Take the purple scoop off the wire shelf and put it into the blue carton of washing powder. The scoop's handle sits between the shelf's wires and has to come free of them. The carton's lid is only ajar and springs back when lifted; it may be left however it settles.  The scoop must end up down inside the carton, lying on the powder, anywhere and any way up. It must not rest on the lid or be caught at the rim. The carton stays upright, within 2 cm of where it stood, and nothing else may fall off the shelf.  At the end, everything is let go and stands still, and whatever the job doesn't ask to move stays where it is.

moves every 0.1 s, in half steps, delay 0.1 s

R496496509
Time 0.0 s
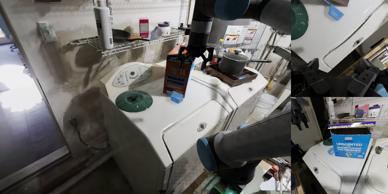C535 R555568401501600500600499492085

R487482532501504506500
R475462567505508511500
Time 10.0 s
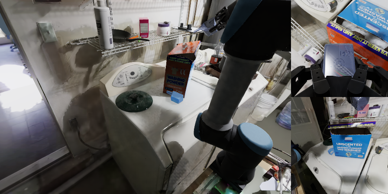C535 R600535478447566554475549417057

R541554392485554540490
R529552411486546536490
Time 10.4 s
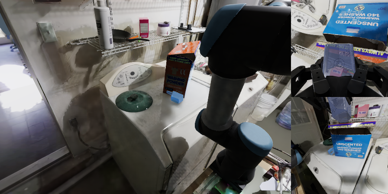C535 R608544459452559565438531427057

R508526472497518515490
R503512487497506507490
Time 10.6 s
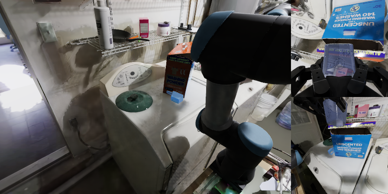C535 R609547455454557569430525433057

R499506496
hold
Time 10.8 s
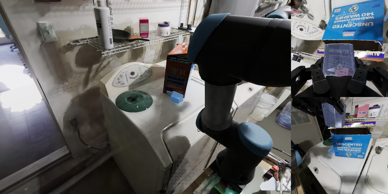C535 R609548454454556569429523434057

hold
hold
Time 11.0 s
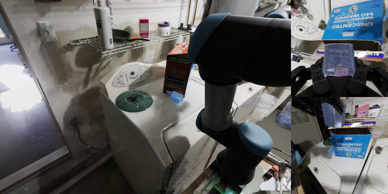C535 R609548454454556569429523434057

hold
R500514500
R500526500
R500534500500498502490
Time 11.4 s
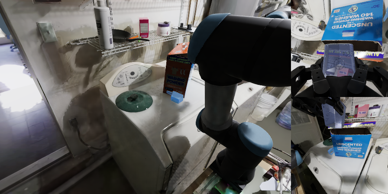C535 R609549454454556569429523434057

R498532500
R498532500
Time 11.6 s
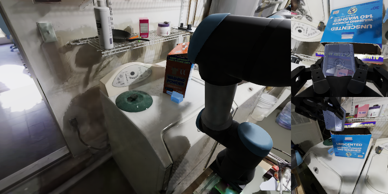C535 R609552454453556568429523433057

R498532500
R498534500502500501490
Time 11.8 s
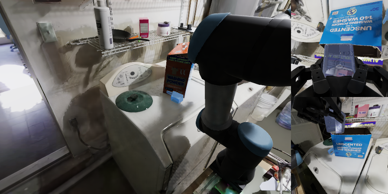C535 R609555454453556568429522433057

R498528500
R498528500503500503490
